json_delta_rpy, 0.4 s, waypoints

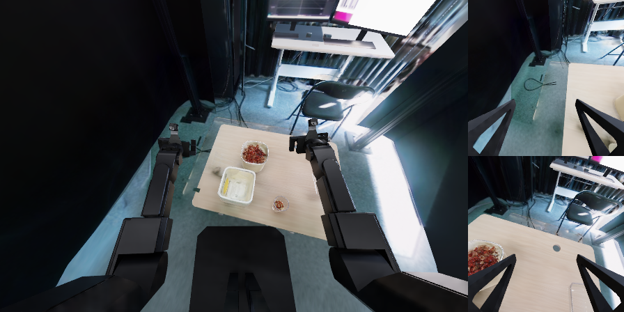R 611 -274 269, 85 -8 -53, 1 -99 16, 99. L 603 271 264, 85 8 -52, 1 -99 -14, 99. Base. Camera 219 27 775, 51 1 -86, 0 -100 -2

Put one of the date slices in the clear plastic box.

{"left": {"position": {"x": 0.0, "y": 0.2, "z": 0.0}}, "base": {"forward": 19.3, "left": 1.3, "turn_left": 0.6}}
